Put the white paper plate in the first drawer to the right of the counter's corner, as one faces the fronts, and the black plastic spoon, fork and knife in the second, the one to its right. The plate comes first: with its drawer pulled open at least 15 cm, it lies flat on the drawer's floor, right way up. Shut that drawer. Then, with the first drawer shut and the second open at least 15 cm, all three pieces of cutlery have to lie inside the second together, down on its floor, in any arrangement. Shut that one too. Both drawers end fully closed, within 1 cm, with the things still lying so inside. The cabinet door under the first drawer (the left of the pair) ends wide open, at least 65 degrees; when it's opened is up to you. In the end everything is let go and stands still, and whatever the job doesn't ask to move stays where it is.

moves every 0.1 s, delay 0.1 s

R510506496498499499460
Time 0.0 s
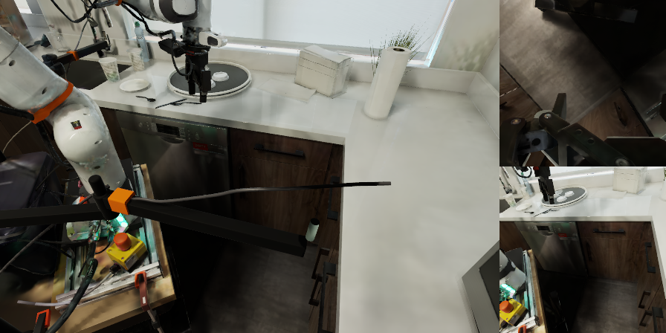C541 R454605457490598482448510585089e376507390

R520513493497498497460
R540524485494496494460
R557534479492494492460
R570544473490491490467
R577550471489489489477
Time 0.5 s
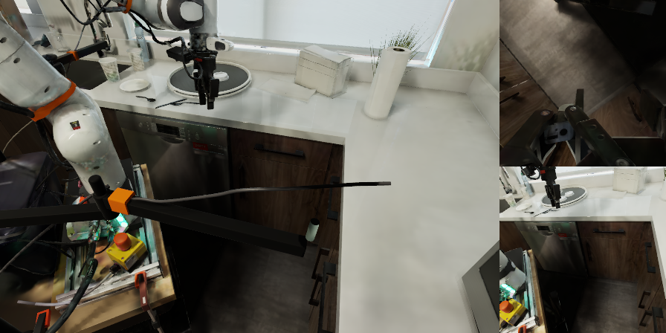C541 R467612452499597475446520581047e383506394

R579552470489487489486
R579552470490486488500
R579550470491485488500
R580549470491485487500
R580548470491484486500
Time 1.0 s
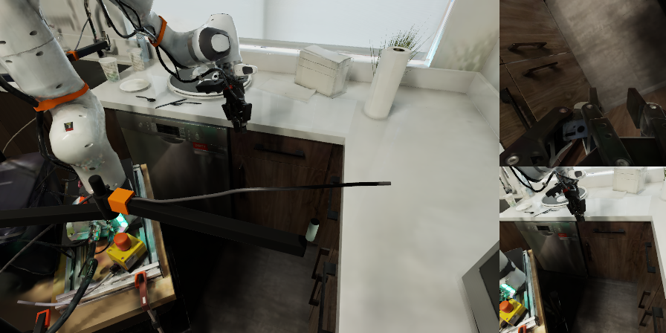C541 R496630440520591464437540566033e403507402

R581548471492483486500
R581549471492482486500
R582549471492481486500
R582550470491481486500
R582551471491482486500
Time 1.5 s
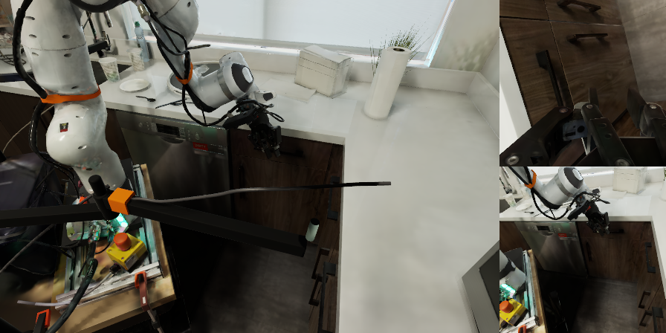C541 R525647428546580461433560543033e425514405

R582552472491484487500
R582554473492485488500
R577552475493487490500
R572550477494489492500
R558541483497493494500
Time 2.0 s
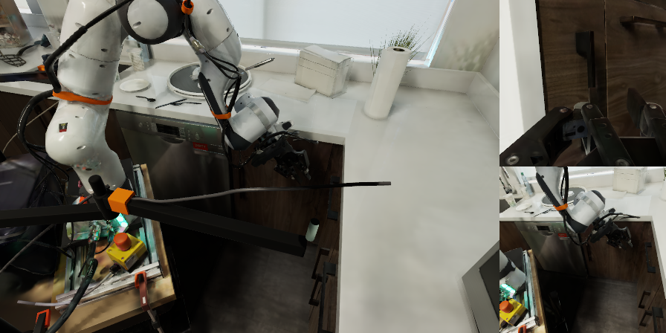C541 R551664416564566462437574522033e447528408

R546533488499495496500
R530519495501497498500
R519509500502498499500
R511501502
R507498502
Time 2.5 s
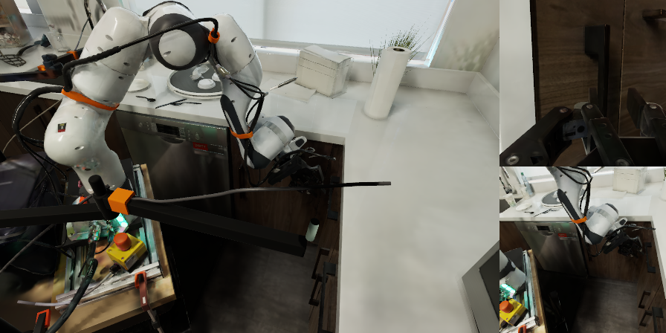C541 R562673413567564462438576519033e457539408

R504498500
R503498500
R502499499
R501499498
hold
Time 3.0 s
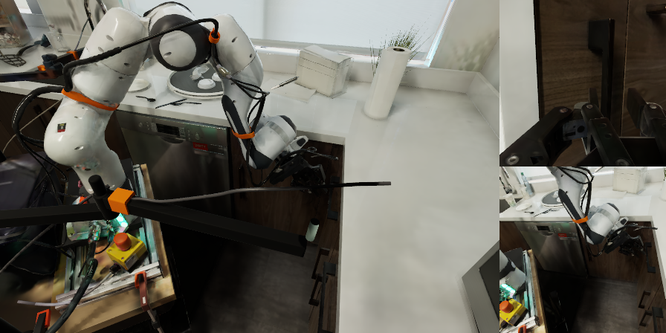C541 R563673413568564464438576519033e457539408

hold
hold
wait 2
R505506497
R511512494
R518521489
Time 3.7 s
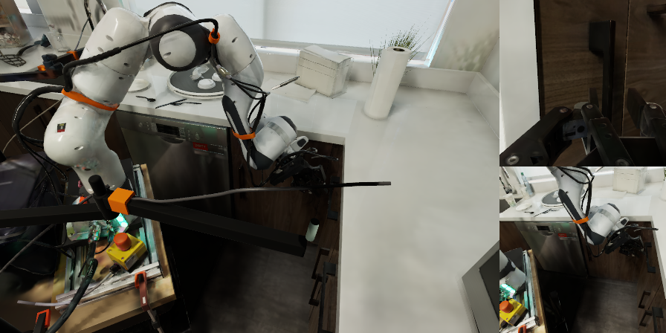C541 R563673413568564464438576519033e458541407

R524529486
R524530486
R523529489
R517521494
R512513499
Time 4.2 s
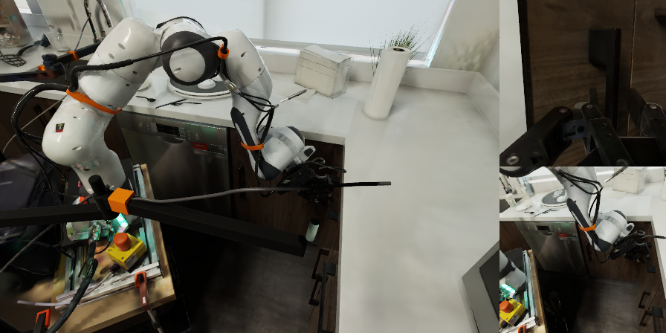C541 R570681407567564464438576520033e462547406

R507507501
R504503502
R503502502
R502502501
R501502501
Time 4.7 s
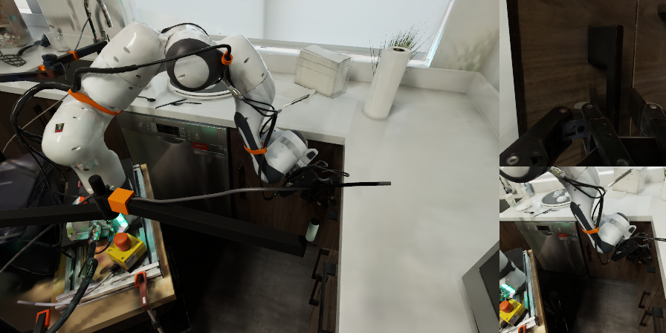C541 R571682408568564464438576520033e464550406

R501502500
R500502500
hold
hold
hold
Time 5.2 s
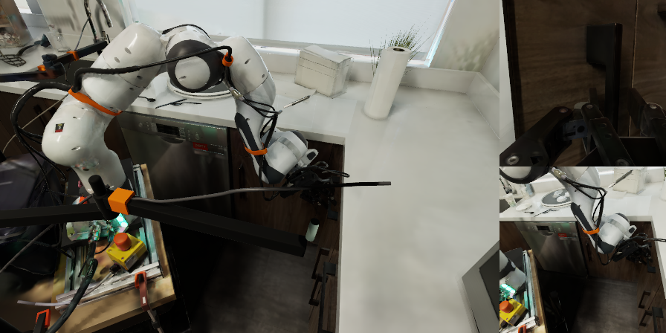C541 R572683408568564464438576520033e464550406

hold
hold
R500499500499499499467
R500499500499499499467
R500499500499500499470
R499499500500501499480
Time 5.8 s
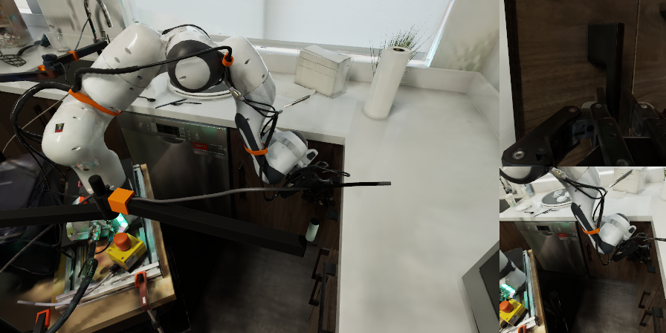C541 R572683408568564465438576519015e464550406

R488498503500501499486
R476499507500501499486
R455499514500501499486
R435499521
R418499527
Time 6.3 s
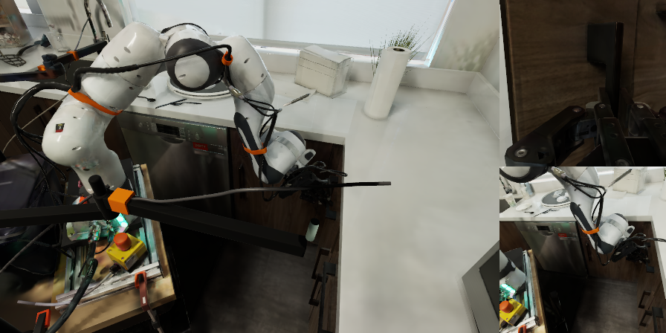C541 R568683409569563465439577518015e462548408

R407499531
R402499533
R401499533
R402499533
R403498533
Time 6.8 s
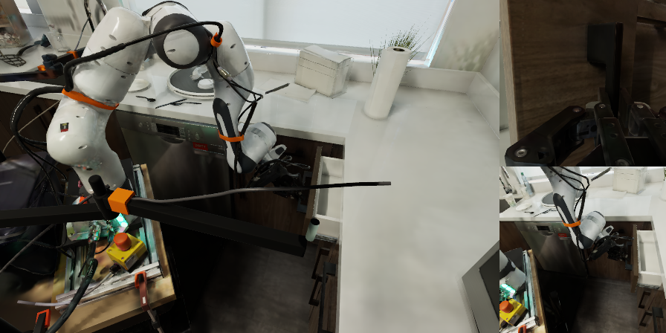C541 R541683417569563463439577518015e454538413

R405498532
R406498532
R409498531
R411498531
R425498526
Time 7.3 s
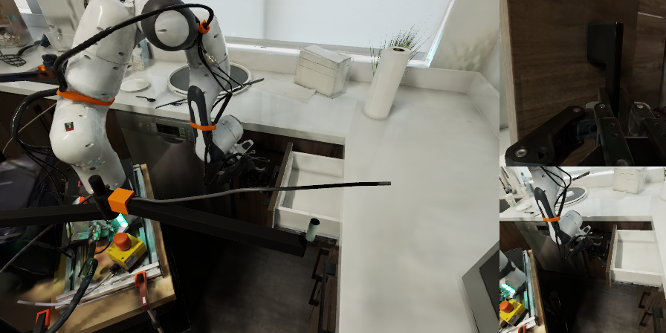C541 R512683426569563464439577518015e446531418

R438497522
R458497515
R474497510
R485497506
R490497505
